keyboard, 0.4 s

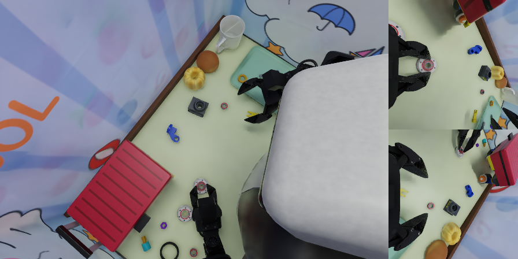R 165 772 241, -64 76 -13, -21 0 98, 92. L 28 841 -40, -10 76 64, 99 0 16, 33. Camera 871, 0 98 21, 100 0 0

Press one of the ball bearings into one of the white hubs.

L> r10 x3
